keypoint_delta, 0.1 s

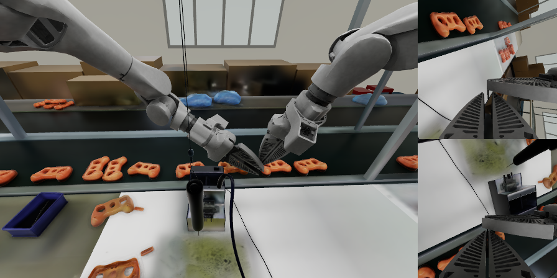R 169 346 412, -27 93 24, -91 -33 26, 2. L 151 359 388, 83 52 -21, 45 -84 -28, 15. Base. Camera 579, 0 54 84, 100 0 0

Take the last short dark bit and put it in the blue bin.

R500500500496498501504501498 L501501499498504501504495498
